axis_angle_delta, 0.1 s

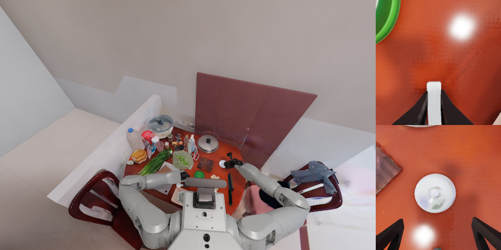R 618 -292 109, 53 22 -82, 38 -92 -1, 80. L 419 89 18, 1 -21 -98, -100 -8 1, 15. Camera -97 57 1383, 69 4 -72, 6 -100 -1

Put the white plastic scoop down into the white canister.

right position: 0.0 0.0 0.0; gripper: 8.1
left position: -0.1 0.0 1.8; gripper: 0.0
